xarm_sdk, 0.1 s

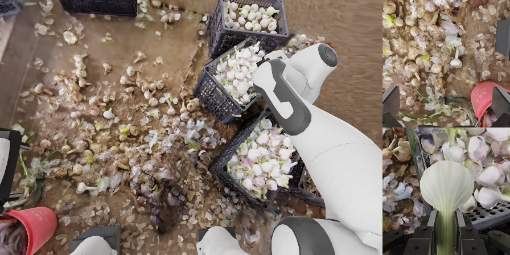R 637 -397 389, 16 13 -98, 39 -92 -6, 15. L 325 266 630, -3 2 -100, -100 1 3, 85. Camera 307 -27 1067, 24 -14 -96, -4 -99 14
right.set_servo_cartesian([637.4, -397.1, 389.1, -176.5, -11.3, 22.3])
right.set_gripper_position(146)
left.set_servo_cartesian([325.0, 266.1, 629.6, 178.2, 0.9, -90.3])
left.set_gripper_position(850)

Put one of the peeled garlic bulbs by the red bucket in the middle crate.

right.set_servo_cartesian([673.4, -431.0, 381.7, -177.2, -12.6, 24.9])
right.set_gripper_position(3)
left.set_servo_cartesian([324.7, 266.2, 629.4, 178.2, 0.9, -90.3])
